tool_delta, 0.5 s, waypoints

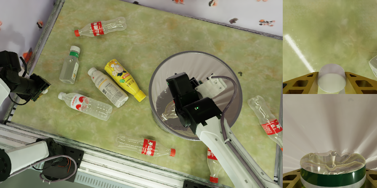R 214 627 173, 49 71 51, 62 12 -77, 52. L -396 716 197, 1 99 15, 66 -12 74, 29. Camera 773, 1 97 25, 100 -1 0

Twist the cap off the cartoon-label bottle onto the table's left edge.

R481501516495502493485 L502489530506501503481
